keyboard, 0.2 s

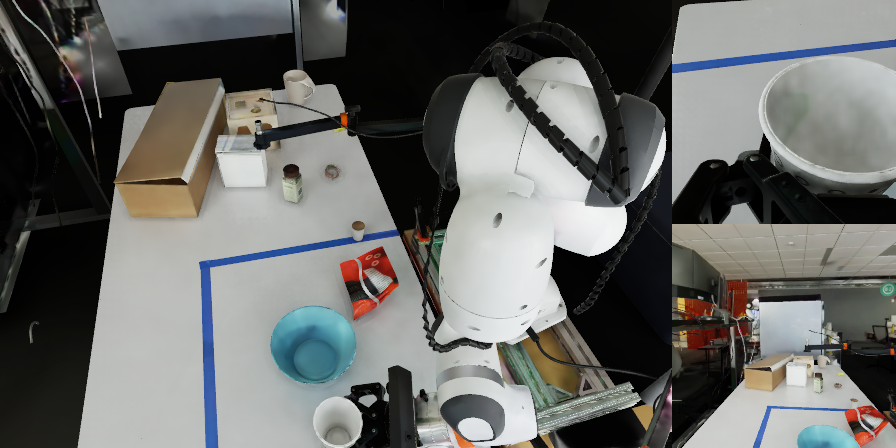R -9 853 274, -90 42 6, 5 -2 100, 75. Camera 919, 0 74 67, 100 0 0

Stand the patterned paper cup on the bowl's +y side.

> f5
